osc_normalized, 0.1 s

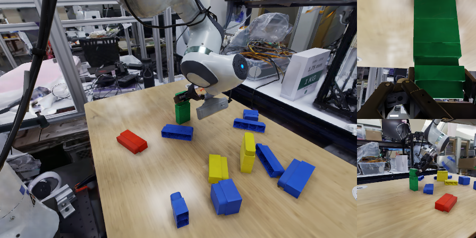R 598 172 120, -2 80 -60, -100 -1 1, 63. Camera 214 -398 474, 44 71 -55, 83 -55 -4

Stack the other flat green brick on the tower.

[0.000, 0.000, 0.000, 0.000, 0.000, 0.000, 0.46]
